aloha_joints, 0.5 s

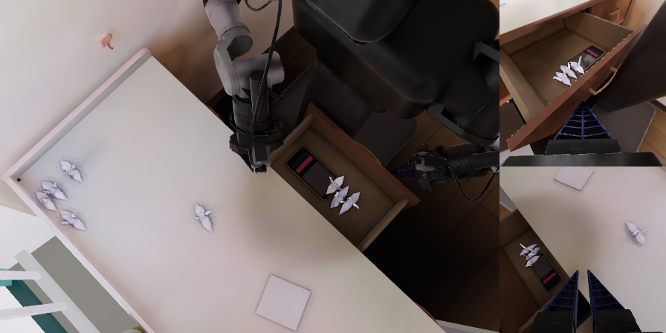R joints -17 -38 46 -132 -23 74 -77, 272 -31 56, 36 45 -82, 78 -62 -1, 19. L joints 40 58 -48 -92 24 -35 107, 6 226 -51, 56 -56 -61, -70 -71 0, 0. Camera 469 136 1250, -15 -15 -98, -70 72 0
[0.689, 1.010, -0.836, -1.602, 0.424, -0.618, 1.873, 0.00, -0.295, -0.655, 0.806, -2.308, -0.404, 1.284, -1.338, 0.19]

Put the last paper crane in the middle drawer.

[0.690, 1.010, -0.836, -1.602, 0.424, -0.618, 1.873, 0.00, -0.334, -0.512, 0.730, -2.243, -0.255, 1.424, -1.136, 0.19]
